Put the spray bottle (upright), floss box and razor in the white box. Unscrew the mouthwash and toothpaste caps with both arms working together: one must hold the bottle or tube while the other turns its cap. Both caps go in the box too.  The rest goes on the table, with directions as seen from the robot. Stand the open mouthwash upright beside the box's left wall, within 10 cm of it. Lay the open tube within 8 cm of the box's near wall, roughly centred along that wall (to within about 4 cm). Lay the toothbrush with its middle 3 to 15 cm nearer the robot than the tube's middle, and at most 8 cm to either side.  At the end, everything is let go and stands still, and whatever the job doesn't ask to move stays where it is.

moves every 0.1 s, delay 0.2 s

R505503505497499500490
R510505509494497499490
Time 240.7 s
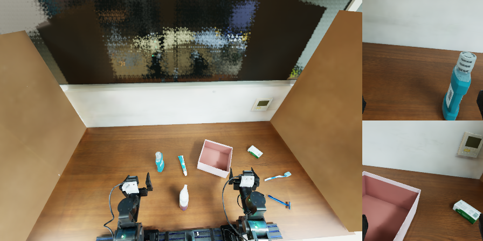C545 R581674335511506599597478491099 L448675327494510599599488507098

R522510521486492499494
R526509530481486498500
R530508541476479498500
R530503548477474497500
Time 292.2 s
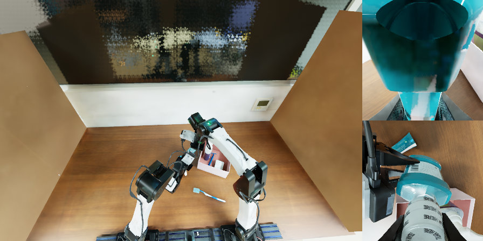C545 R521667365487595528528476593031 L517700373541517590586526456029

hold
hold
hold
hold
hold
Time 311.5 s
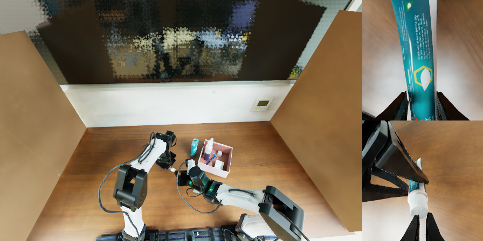C545 R494688335431547555572553545007 L485693343510599491561501579025

R498493501552467460500 L507499496498501497490
R497492500552467460500 L508499496498501497490
R496493498551466460500 L508499497498501497490
R496493498551465460500 L508499497498501497490
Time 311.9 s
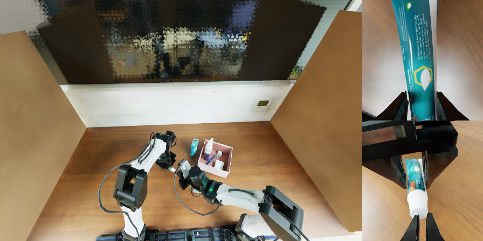C545 R495688336433547558563493578007 L484693343509599491561502579025

R496493497551465460500 L508499497499501497490
R495493496550465459500 L508499498499501496490
R500492491536473471500 L508499498499501496490
R504490486522481483500 L508499498499501497490
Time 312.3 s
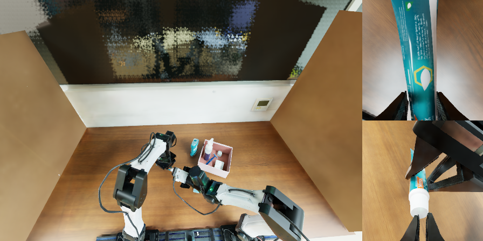C545 R495687336434546560523437574007 L484693342509599490561502579025

R508489482511487493500 L507499498
R510488479506491498500 L503500501
R505491483503492500500 L498500504
R501495487501494501500 L492501506502499503490
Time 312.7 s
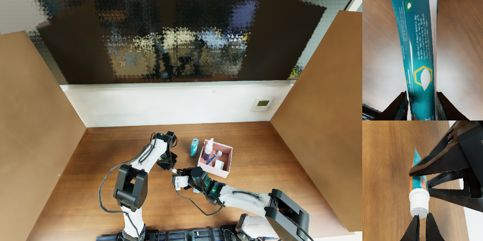C545 R498685334434546560504422563006 L489693340515598487562501578025

R500500490500495500500 L487502507503499506490
R501501490499496500500 L487502507503499506490
R501501490499496500500 L487502507503499506490
R501500491499496501500 L488502506502499506490
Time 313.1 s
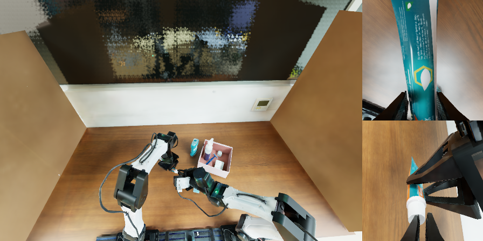C545 R498684333433545559502422562006 L490692340517598486562500578025

R500499493500497501500 L490501505502500505490
R501500496 L492501504502500504490
R501500498 L495501504
L497500502
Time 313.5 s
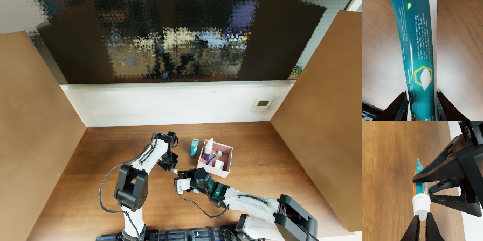C545 R498684331431545557501422563006 L488693340514598488563501578025

L498500502
hold
hold
hold
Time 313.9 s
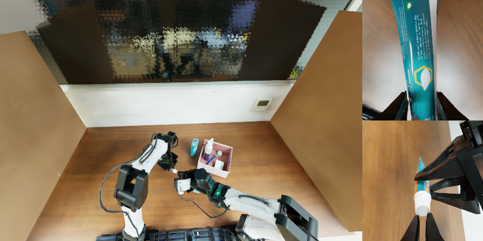C545 R499684331431545556501422563006 L487693341512599488563502578025

hold
hold
R500500501496503503532
R500500501491506507532
R500500501479513516516
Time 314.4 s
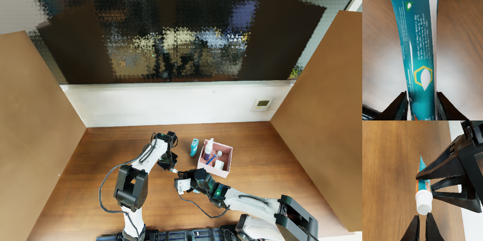C545 R499684331431545556501422563022 L487693341512599489563501578025

R500500502468519524500
R499499502458525533500
R498496504451530540500
R497495504446533544500
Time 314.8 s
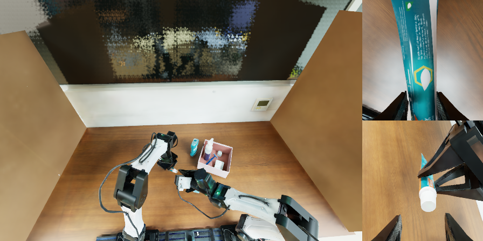C545 R499685330431547555523442578038 L487693341512599489563501578025

R496495504444534546500
R496494505443535547500
R496493507442535547500
R497493508442536547500
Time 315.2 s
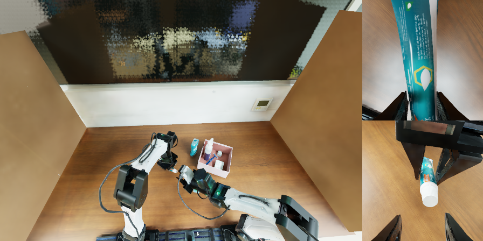C545 R499685329430548553561502579038 L487693341512599489563501578025

R496493508441536547500
R496493508443535545500
R496493509445534544500
R492496512455528536500
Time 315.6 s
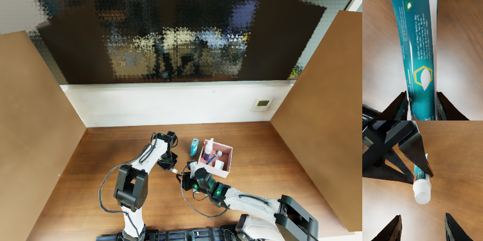C545 R499685330428548551568565535038 L487693341512599489563501578025

R489499515465523530500
R486502517476516520500
R485502518484511514500
R488498515491507509500
